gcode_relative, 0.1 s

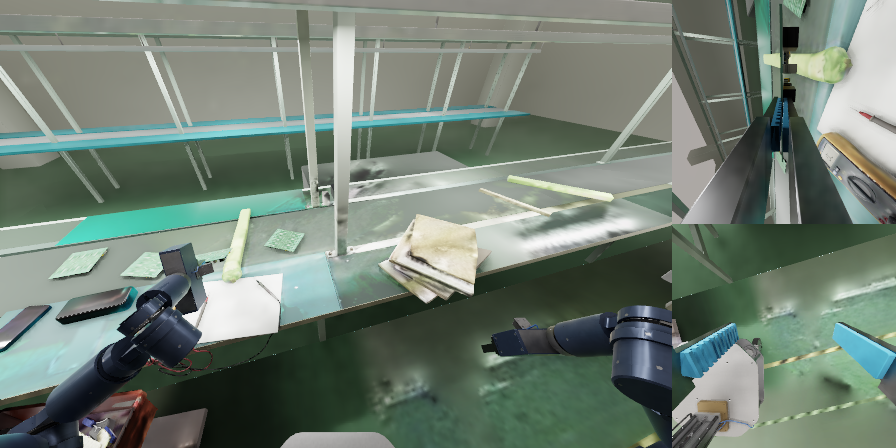R 385 -423 100, 31 1 -95, 1 -100 -1, 92. L 596 412 186, 83 27 -49, -46 -16 -87, 2. Base. Camera 149 1 675, 80 0 -61, 0 -100 0

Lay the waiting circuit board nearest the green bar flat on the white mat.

T2 G91 G1 X-19.5 Y-15.6 Z-10.2 A0.3 B-0.1 C-0.7 S0.0
